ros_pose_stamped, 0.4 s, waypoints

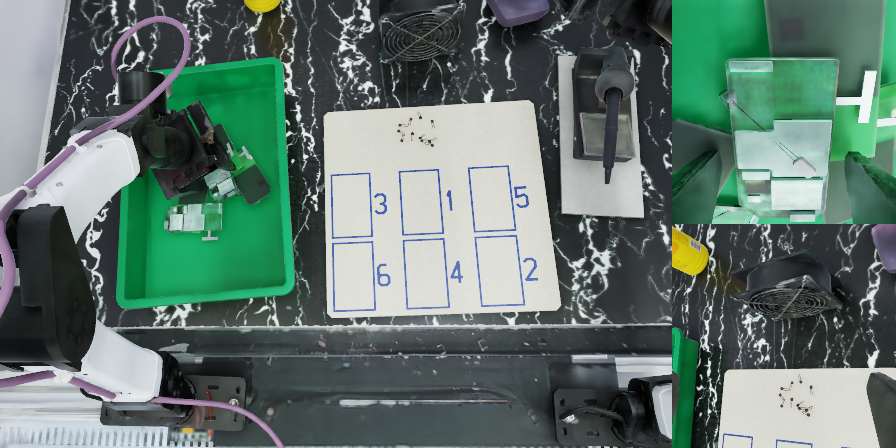R 418 -190 331, 87 33 -38, 11 -86 -49, 88. L 339 284 30, 37 -9 -93, 42 -87 25, 57. Camera 3 11 850, 29 9 -95, 4 -100 -8
right_pose: {position: {x: 0.4185, y: -0.1903, z: 0.3307}, orientation: {x: -0.826, y: 0.083, z: -0.500, w: 0.248}}
right_gripper: {position: 0.0880}
left_pose: {position: {x: 0.3388, y: 0.2842, z: 0.0305}, orientation: {x: 0.953, y: 0.235, z: 0.172, w: 0.089}}
left_gripper: {position: 0.0571}

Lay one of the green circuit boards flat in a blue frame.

right_pose: {position: {x: 0.4185, y: -0.1903, z: 0.3309}, orientation: {x: -0.826, y: 0.083, z: -0.500, w: 0.248}}
left_gripper: {position: 0.0301}
